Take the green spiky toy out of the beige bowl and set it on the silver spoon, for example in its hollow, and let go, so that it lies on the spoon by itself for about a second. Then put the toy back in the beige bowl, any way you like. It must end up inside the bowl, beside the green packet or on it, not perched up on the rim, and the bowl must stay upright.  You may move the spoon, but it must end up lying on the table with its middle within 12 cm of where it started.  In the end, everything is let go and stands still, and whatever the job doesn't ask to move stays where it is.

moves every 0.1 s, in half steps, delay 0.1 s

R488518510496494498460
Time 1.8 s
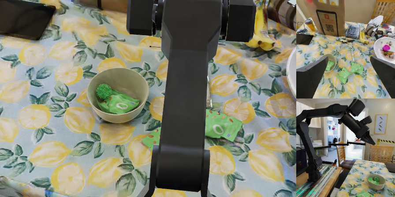C551 R520623390505568573600500493087

R474536517492486496460
R455560531486474494475
R447574537480464492500
R437590543474454489508
R433594544470448487500
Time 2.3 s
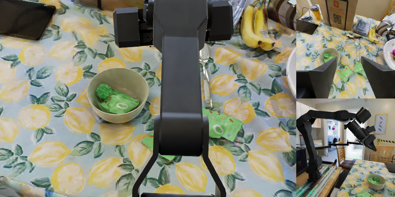C551 R511636396495576565599496513046

R433592544468444485500
R435588545468442485500
R435590543468442485500
R435594543470442485500
R439598541470446487500
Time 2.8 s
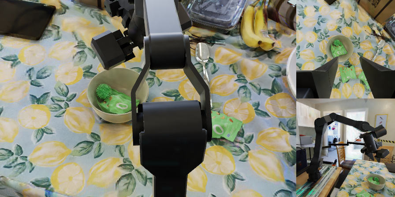C551 R496659408480592535581495559044

R443600539472448487500
R451594531476458489500
R457586527482466492500
R472574521490482496500
R478564515496492498500
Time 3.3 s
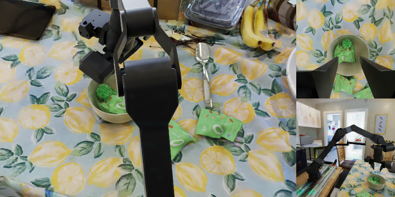C551 R483682416480598507553505584044

R488546510
R492536506
R496520500
R496508500
hold
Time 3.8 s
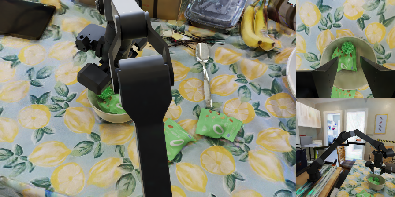C551 R481692418481598506552505585044

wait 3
R492516504
R486532506
R486540506500502500500
R486540506
R488536506
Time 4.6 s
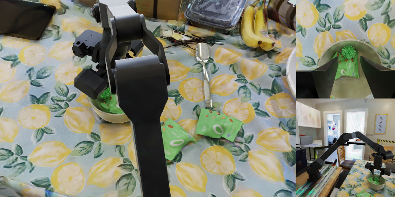C551 R478698419481598506552505585044

R492532504
R494526504
R496524502
R496518502
R498516502
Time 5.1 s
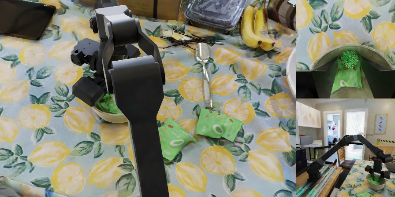C551 R477705419481598506552505585044

R500508502
hold
hold
hold
R500500500500502500475
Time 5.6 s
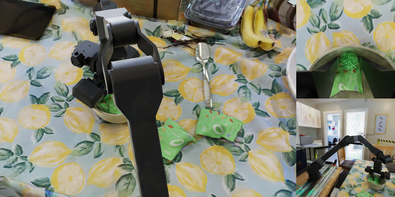C551 R476706420481598506552505585044

R500500498500502500475
R500500500500500500487
R498500500500498500495
R498498502500500500495
R500500500500500500495
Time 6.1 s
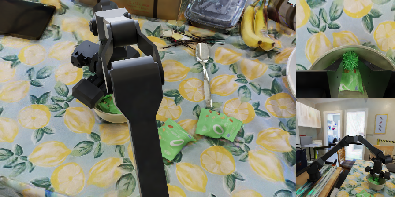C551 R476706420481598506553505585024

R506474496500500500505
R512448492
R534416497504510502500
R554402503506518504500
R589430524514536508500
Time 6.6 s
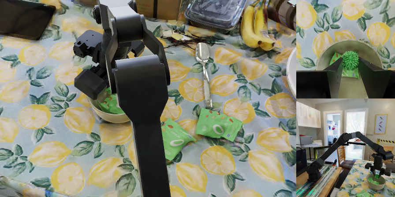C551 R481695419481598508556504583024

R613464541520548510500
R629492551522560513500
R627500555524562513500
R625508555524564515500
R627514555524564515500
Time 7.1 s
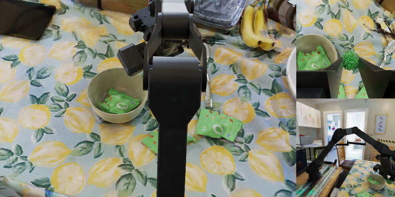C551 R509689429482592534587499549024

R615526551522556511500
R605536544518548508500
R583540536514534508500
R567540530510526506500
R547530523506514502500
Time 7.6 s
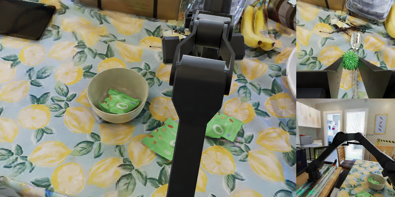C551 R535697439493584553600502509024

R534522515
R516510508
R506502504
hold
hold
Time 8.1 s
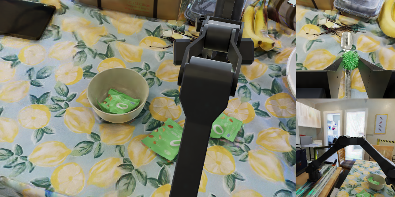C551 R540701442495583555600502505024

hold
hold
R500504516
R497506536
R497506544
R497506542
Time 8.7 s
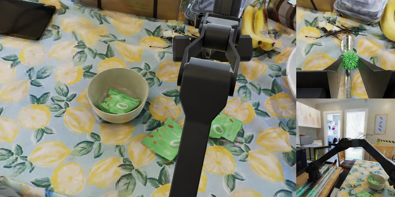C551 R540702446495583555600502506024

R499512534
R499516530
R500520520
R500520514
R500520508
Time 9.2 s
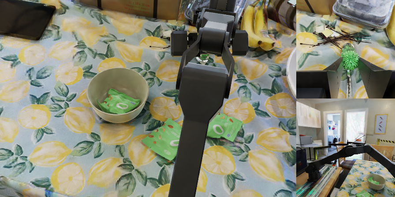C551 R539706454495584555600503506024

R500516504
R502514502
R502510502
R502504500
hold
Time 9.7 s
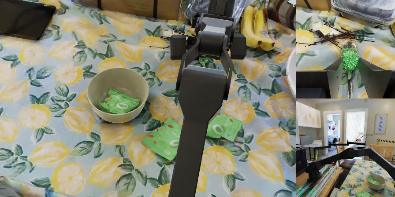C551 R539710454495584555600503506024

hold
hold
R500500502500500500538
R500500502500500500538
R500498500500500500525
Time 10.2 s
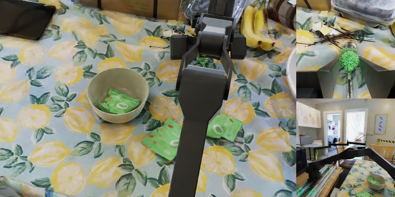C551 R539710454495583555600503506048

hold
hold
hold
hold
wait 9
R500502500500500500460
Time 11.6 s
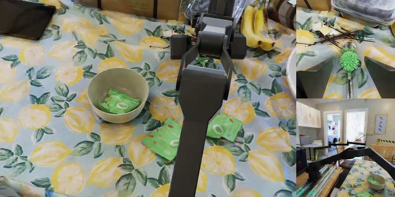C551 R539710454495584555600503506062

R502500500500500500460
R500500500500500500473
R498500500500500500494
R500502498500500500495
R500502500500500500495
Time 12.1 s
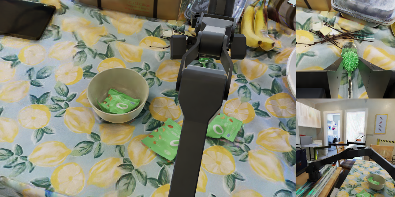C551 R539710454495584555600503506025

R500502500500500500495
R496472498500500500505
R490448492
R468420479496488498500
R449408469492478496500
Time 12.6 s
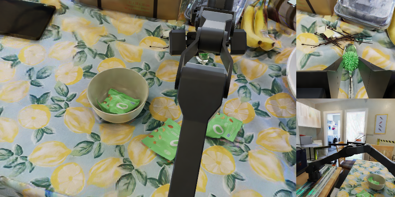C551 R538703453495584554600502506025

R417432448484460492500
R395454436482448490500
R384484425478438487500
R382496423474436487500
R384498423474436487500
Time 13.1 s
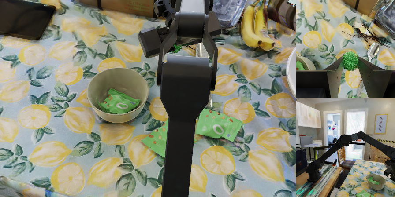C551 R516690440483592536589499545025

R384498423476436487500
R394498430480444490500
R399498436482452490500
R417506448488468492500
R431510460494480496500
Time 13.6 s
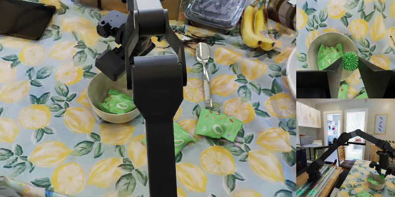C551 R489689423480598509558504582025

R451516473496492498500
R462514481
R482508492
R494502498
hold
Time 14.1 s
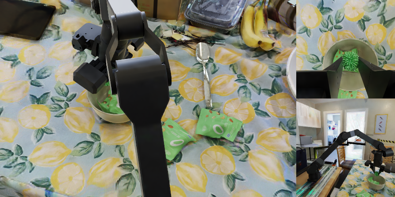C551 R479691417481598505553505585025

hold
hold
R494516506
R488534508
R488542510
R488542508
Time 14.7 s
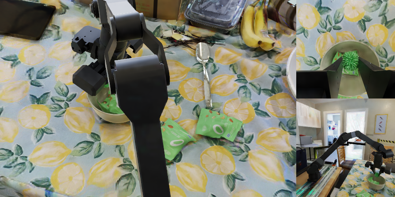C551 R478695419481598506553505585025

R490536506
R492532506
R494526504
R496522504
R496518502
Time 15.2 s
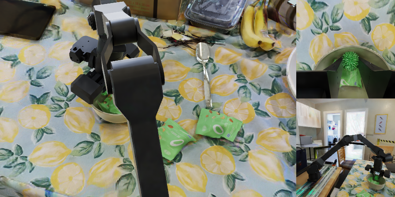C551 R476703420481598506553505585025

R498514502
R500508500
hold
hold
hold
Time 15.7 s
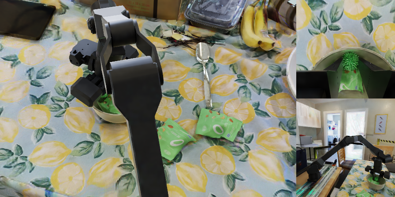C551 R476705420481598506553505585025

hold
R498502500500500500520
R498502500500500500520
R500500500500500500511
hold
hold
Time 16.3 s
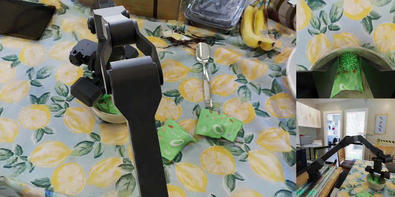C551 R476705420481598506553505585044

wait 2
R504480498
R508460494
R514434490
R520418484
R523412477
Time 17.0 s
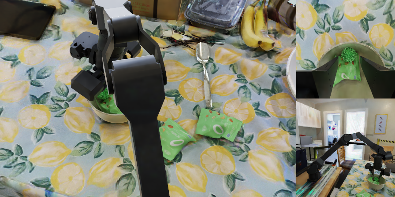C551 R478696418482598506553505584044

R523414471
R521428470
R519440472
R515458478
R510468482
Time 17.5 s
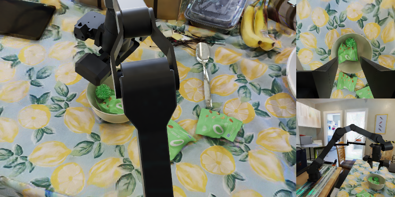C551 R483678412481598506553505584044

R504482492
R500492498
hold
hold
hold
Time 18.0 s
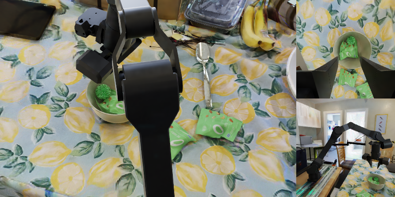C551 R484675411481598506553505585044

hold
hold
hold
hold
hold
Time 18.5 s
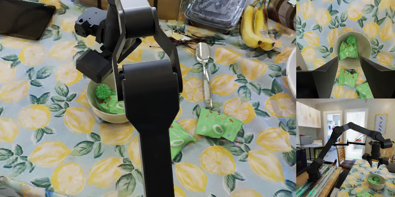C551 R484675411481598506553505585044

hold
hold
hold
hold
hold
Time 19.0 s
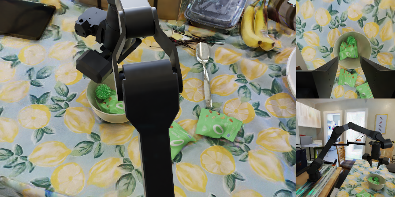C551 R484675411481598506553505585044

done
